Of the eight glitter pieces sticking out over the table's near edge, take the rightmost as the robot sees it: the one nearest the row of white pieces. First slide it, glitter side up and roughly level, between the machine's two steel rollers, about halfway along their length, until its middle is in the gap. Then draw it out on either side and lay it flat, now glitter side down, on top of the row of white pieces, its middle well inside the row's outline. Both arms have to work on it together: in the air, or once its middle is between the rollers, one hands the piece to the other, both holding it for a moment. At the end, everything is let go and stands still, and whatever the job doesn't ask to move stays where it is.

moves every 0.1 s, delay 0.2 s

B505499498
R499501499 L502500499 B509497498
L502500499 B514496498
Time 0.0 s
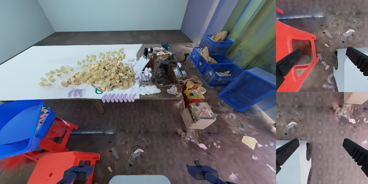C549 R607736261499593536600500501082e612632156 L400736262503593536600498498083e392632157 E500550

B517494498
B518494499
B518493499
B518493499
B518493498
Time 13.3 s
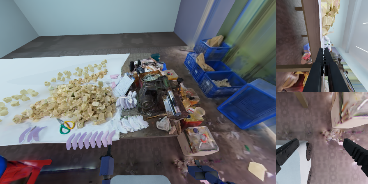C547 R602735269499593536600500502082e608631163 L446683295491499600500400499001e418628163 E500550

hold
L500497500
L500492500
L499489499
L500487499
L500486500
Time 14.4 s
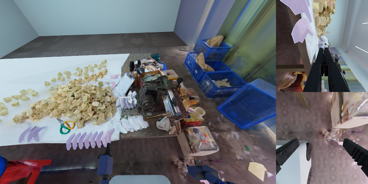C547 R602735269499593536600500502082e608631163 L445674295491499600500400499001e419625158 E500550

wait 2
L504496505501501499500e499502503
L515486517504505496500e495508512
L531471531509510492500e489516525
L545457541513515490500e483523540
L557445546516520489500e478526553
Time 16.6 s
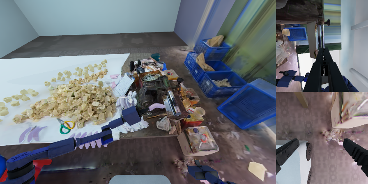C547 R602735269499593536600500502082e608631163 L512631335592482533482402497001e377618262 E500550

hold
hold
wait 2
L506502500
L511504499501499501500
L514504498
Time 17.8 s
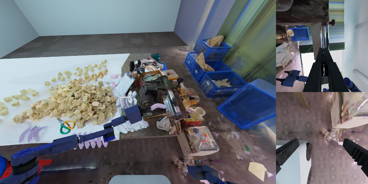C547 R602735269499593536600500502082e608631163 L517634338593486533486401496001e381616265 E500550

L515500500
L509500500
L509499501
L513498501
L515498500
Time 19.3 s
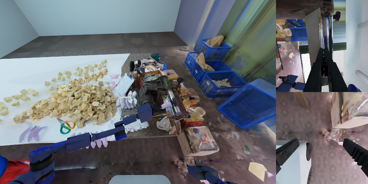C547 R602735269499593536600500502082e608631163 L534632339593487533488401496001e396616268 E500550

L506498501500500502500
L505498500
L505499500500500501500
L505500500
L505499500
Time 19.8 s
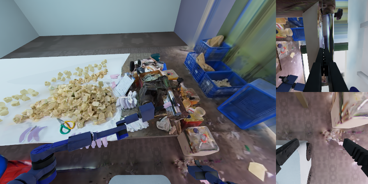C547 R602735269499593536600500502082e608631163 L537631339594490533491400497001e398615269 E500550

L504500500500500501500
L503500500
L503500500
L503500500
L503500500
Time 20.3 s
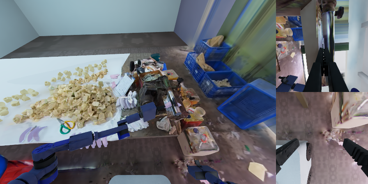C547 R602735269499593536600500502082e608631163 L539631339594491533492400497001e399615269 E500550

L503500500500500501500
L503500500
L502500500
L502500500
L503500500
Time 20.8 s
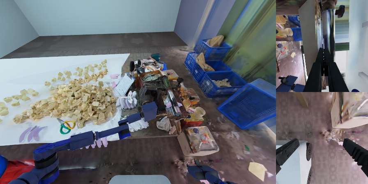C547 R602735269499593536600500502082e608631163 L541630339594492533493400497001e400615269 E500550

L503500500
L503500500500500501500
L503500500
L503501500
hold
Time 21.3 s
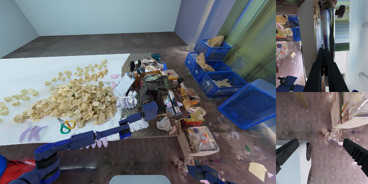C548 R602731268499593536600500502082e608627162 L541626338594492534493400497001e401610267 E500550

hold
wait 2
L494502499
L489503499500501499500
L487504498
L486504499500500498500
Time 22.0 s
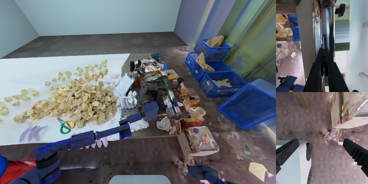C547 R602735269499593536600500502082e608631163 L542630339594492533493400497001e401614270 E500550

L490503500
L491502499
L488502499
L485503500
L487502500500500499500
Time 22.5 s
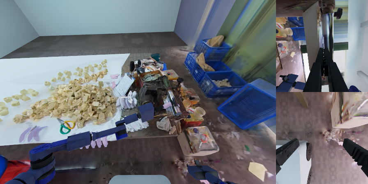C547 R602735269499593536600500502082e608631163 L536631338594490533491400497001e396615269 E500550

L487501500
L487502499
L486502499500500501500
L491501499
L491500500
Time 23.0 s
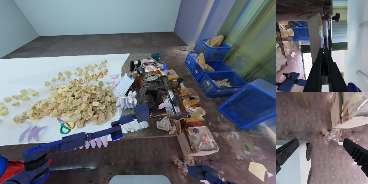C547 R602735269499593536600500502082e608631163 L528632338594490533491401496001e389615268 E500550

L488500500500500501500
L486500500
L489500500
L490497500
L490495499
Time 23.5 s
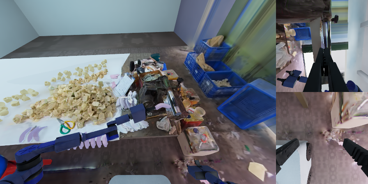C547 R602735269499593536600500502082e608631163 L523632338594491533492400496001e383615268 E500550

L491495499
L492496500
L492493500
L490491500
L490490500
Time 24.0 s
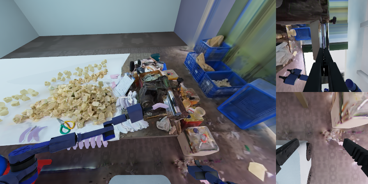C547 R602735269499593536600500502082e608631163 L518631337594492532492400496001e378614267 E500550

L490490499
L490489499
L490490500
L494495500
L498498500
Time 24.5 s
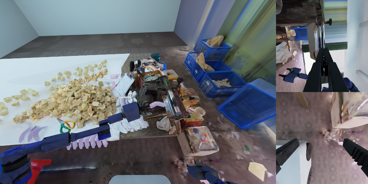C547 R602735269499593536600500502082e608631163 L514626336594492532492400497001e373613267 E500550

hold
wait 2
L495504495501501501500e494499499
L482516479502505502500e481498493
L466531457503509503500e465498484
L452543435504513504500e454496476
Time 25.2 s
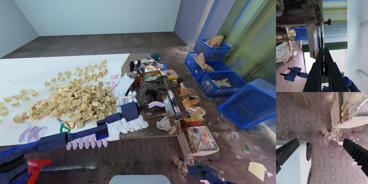C547 R602735269499593536600500502082e608631163 L510626334595492531493400495001e368611265 E500550

L443548416502517504500e448492470
L439547405499519504500e448489468
L441540406496518505500e454487469
L449530421495515504500e464487473
L467517450496510502500e479492483
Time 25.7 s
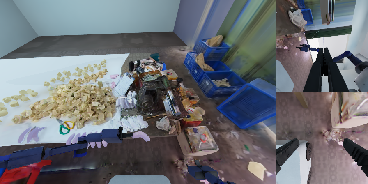C547 R602735269499593536600500502082e608631163 L484647294600498502498400494001e346608253 E500550

L487506480498504501500e492497493
L498501496
hold
hold
hold
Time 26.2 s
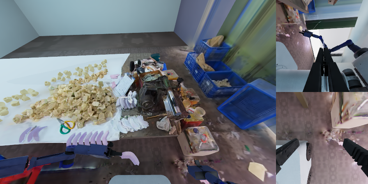C547 R602735269499593536600500502082e608631163 L473654276599501490501400499001e337605246 E500550

R497498502501497499500e500500499
R491494510505490495500e502499499
R481487520511481490500e504498498
R468477528516472487500e506497497
R453466532520465484500e508496496
R438455533525461482500e510495496
R422443528530458481500e511494496
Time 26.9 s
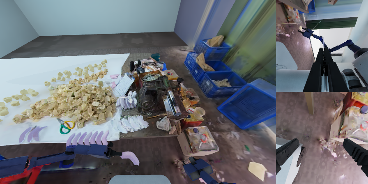C547 R591727279499585553592481534082e610630162 L473654276599501490501400499001e337605246 E500550

R408431517533456481500e512494496
R399421503536456481500e512494496
R397414486538459484500e513494496
R401412469538463487500e513493496
R413416457536468490500e512494497
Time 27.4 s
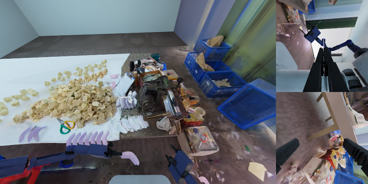C547 R545691288466547582533424557082e615627160 L473654276600501490501400499001e337605246 E500550

R425421450534472493500e511495498
R443434451529478497500e509496498
R460451459522485498500e507497499
R478472474512492499500e504498499
R492490490504497501500e502499499
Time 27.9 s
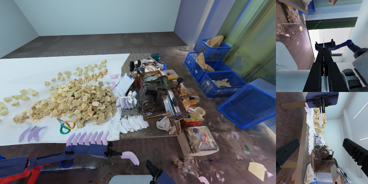C547 R507653267431507572501401511082e621624159 L473654276600501490501400499001e337605246 E500550

R499499498
hold
hold
hold
R493509508e491506506
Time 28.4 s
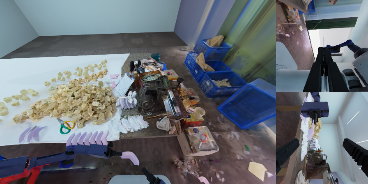C547 R501645260426499567501400500082e621624159 L473654276600501490501400499001e337605246 E500550

R479527521501501499500e469516514
R475527524502502499500e463517516
R486512513e480509508
R497502503
R500500500
hold
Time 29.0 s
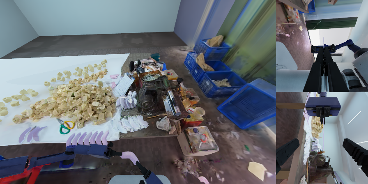C547 R494655267427499568500400499082e611629163 L473654276600501490501400499001e337605246 E500550

hold
R500500500500500500460
R500500500500500500460
R500500500500500500460
R500500500500500500460
R500500500500500500461
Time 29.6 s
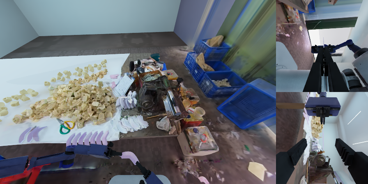C547 R494655267427499568500400499052e611629163 L473654276600501490501400499001e337605246 E500550

R500500500500500500476
R500500500500500500493
hold
hold
hold
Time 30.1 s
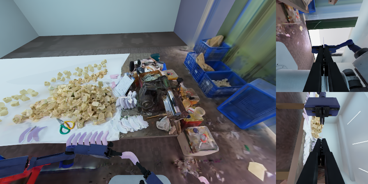C547 R494655267427499568500400499001e611629163 L473654276599502490502400498001e337605246 E500550

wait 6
L500500500500500500540
L500500500500500500540
L500500500500500500533
L500500499500500500517
hold
hold
hold
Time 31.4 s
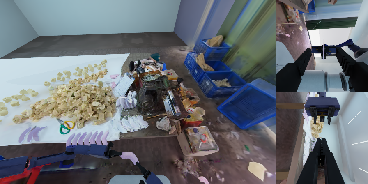C547 R494654267427499568500400498001e611629163 L473654276599501490501400499045e336604245 E500550

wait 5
L492499499500497499500e494500490
L470496494498489496500e477498465
L444495488497481495500e460489437
L426494483497476498500e453475421
L421493481497476501500e455460423
L431494481498481504500e465456440
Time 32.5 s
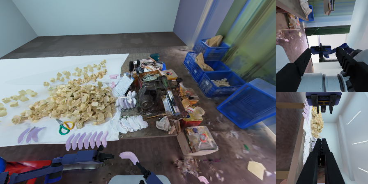C547 R493654267427499568500400498001e611629163 L457651273599496510496400499045e327601230 E500550

L456495486499489504500e479467465
L482499493499496502500e492485486
L497500499
hold
hold
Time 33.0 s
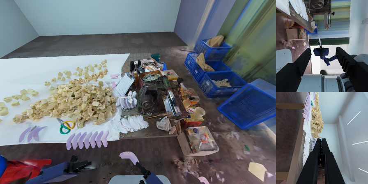C547 R493654267427499568500400498001e611629163 L433648267595500533501400500045e313586207 E500550

hold
R500500501499500501500e499500500
R499500505495502505500e495501501
R499500511490504510500e491503502
R498499517485505516500e486504504
R497499522482506521500e482505506
R498499527479507525500e478506507
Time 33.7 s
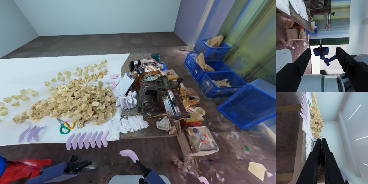C547 R493654270429498571512401509001e608629164 L433648267595500533500400500045e313586207 E500550

R498500531476508529500e475506508
R498500534475510533500e472506510
R499501535473511536500e470505511
R499503537472511539500e469504512
R499504537473511542500e467503514
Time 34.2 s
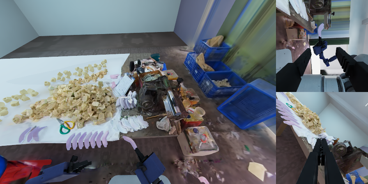C547 R492655285442498582561433542001e596632168 L433648267595500533500400500045e313586207 E500550

R499505537473512544500e467502515
R499507536473512544500e467501515
R498509533474512545500e467499515
R496511530475513544500e468498515
R495511527477513542500e469497516
